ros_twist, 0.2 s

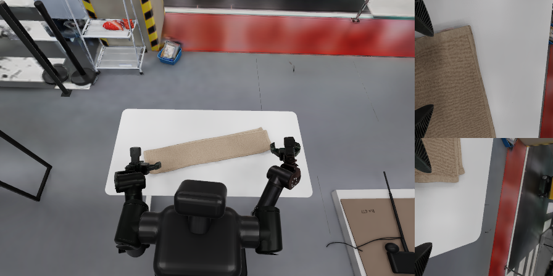R 552 -449 139, 85 -10 -51, 0 -98 19, 95. L 424 301 60, 63 -20 -75, -9 -98 18, 95. Camera -110 -16 1332, 48 0 -87, 4 -100 2

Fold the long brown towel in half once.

right_twist: {linear: {x: 0.014, y: 0.009, z: 0.004}, angular: {x: 0.00, y: 0.00, z: 0.00}}
right_gripper: {position: 0.095}
left_twist: {linear: {x: 0.000, y: 0.000, z: 0.000}, angular: {x: 0.00, y: 0.00, z: 0.00}}
left_gripper: {position: 0.095}
